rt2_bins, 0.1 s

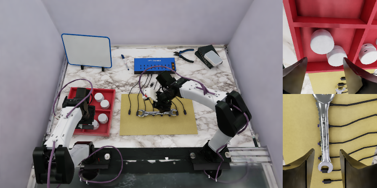R 248 -63 82, -2 46 -89, 100 3 -1, 47. L 174 303 81, 11 21 -97, 99 1 12, 65. Camera -162 41 962, 49 0 -87, -1 -100 0

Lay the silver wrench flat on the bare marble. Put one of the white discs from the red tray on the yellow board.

0 125 129 117 127 130 129 121 129 127 126 127 130 128 66
